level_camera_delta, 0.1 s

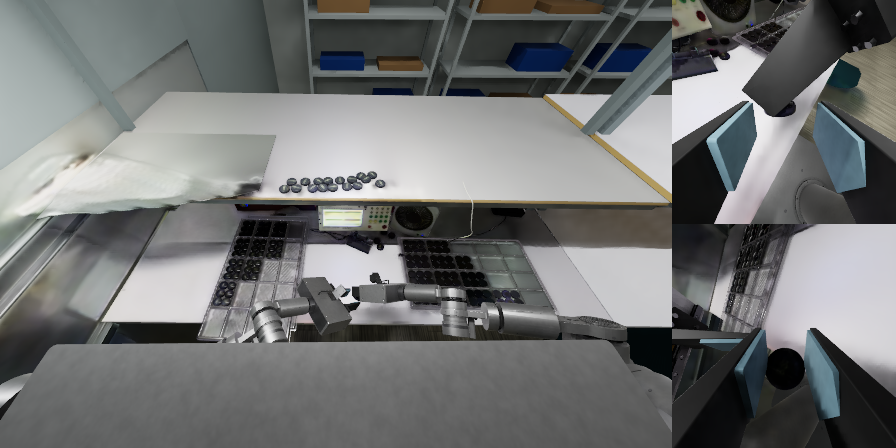R 76 695 277, -68 67 29, 73 61 30, 28. L 44 686 248, 73 61 32, 51 -17 -84, 43. Base. Camera 839, 0 79 62, 100 0 0

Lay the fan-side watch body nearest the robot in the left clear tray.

R499500500500500500495 L490496499500500500501 B500500536
